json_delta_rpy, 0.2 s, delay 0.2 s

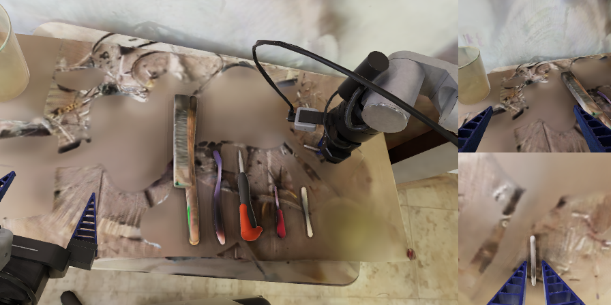R 369 -204 12, 0 0 -100, 96 -29 0, 20. L 241 314 203, 92 -27 -28, -29 -96 -2, 103. Camera 137 198 694, 30 -25 -92, -7 -97 24

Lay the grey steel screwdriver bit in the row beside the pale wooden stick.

{"right": {"position": {"x": 0.6, "y": -0.3, "z": 0.0}, "rotation": {"roll": 0.0, "pitch": -0.2, "yaw": 0.0}, "grip": 0.00}}
